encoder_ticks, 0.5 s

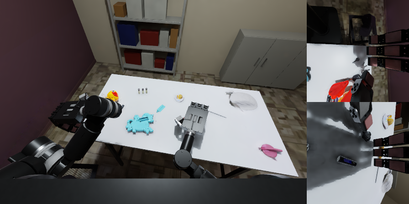R joints 115 -102 -136 -65 -92 71 85, 571 -226 26, 87 37 -33, 36 -93 -10, 57, tips -25 92 161, -24 148 175, -28 172 152, -27 191 124. L joints 39 98 125 78 68 -128 121, 516 394 106, 82 25 -51, 52 -70 49, 33, tips -19 -100 155, -33 -129 148, -40 -147 122, -38 -169 98. Torso joints 13. Base. Camera 111 2 738, 64 0 -77, 0 -100 0
3361,883,505,1310,1007,2861,3014,57,-25,92,161,-24,148,175,-28,172,152,-27,191,124,2496,3161,3473,2939,2827,592,3422,33,-19,-100,155,-33,-129,148,-40,-147,122,-38,-169,98,13,0,0,2048

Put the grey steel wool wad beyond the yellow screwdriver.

3366,888,500,1326,1009,2863,3029,56,-24,92,161,-24,148,175,-28,172,152,-27,190,124,2496,3161,3473,2939,2827,592,3422,33,-19,-100,155,-33,-130,148,-40,-147,122,-38,-170,99,13,0,0,2048
